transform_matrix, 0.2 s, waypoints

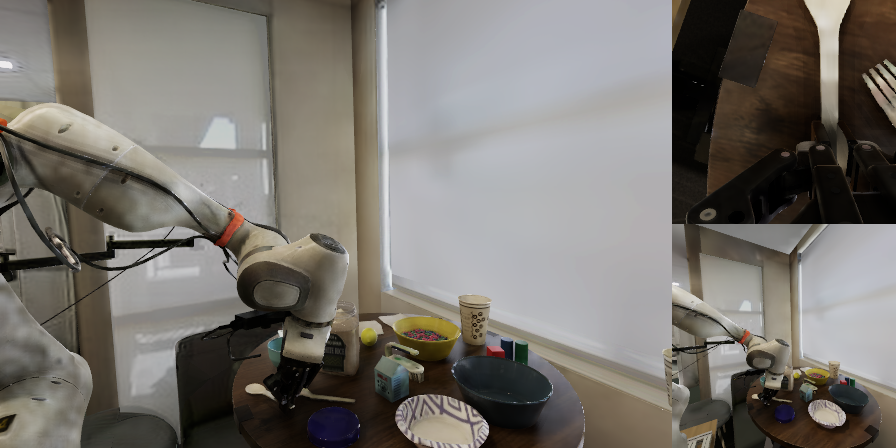R 359 52 20, -14 31 -94, 93 36 -2, 11. Camera 171 -555 413, 45 89 -7, 89 -45 -2
matrix: -0.331 0.934 -0.137 0.359 0.881 0.358 0.309 0.052 0.338 -0.018 -0.941 0.020; gripper: 0.011

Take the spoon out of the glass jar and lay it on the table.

matrix: -0.337 0.934 -0.122 0.358 0.876 0.358 0.323 0.053 0.345 0.001 -0.938 0.017; gripper: 0.000
